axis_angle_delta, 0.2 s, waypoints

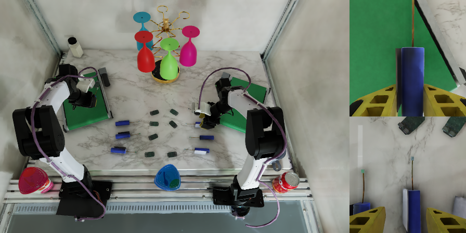R 314 -157 58, -2 50 -87, 100 3 -1, 40. L 360 351 85, 32 -11 -94, -11 -99 7, 22. Camera -175 -30 946, 49 0 -87, 4 -100 3

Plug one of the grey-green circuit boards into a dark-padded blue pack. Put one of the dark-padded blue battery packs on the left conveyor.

right position: 0.0 0.0 0.0; gripper: 4.0
left position: 2.0 4.7 0.5; rotation: 0.23 -0.19 0.95 17.9; gripper: 0.0
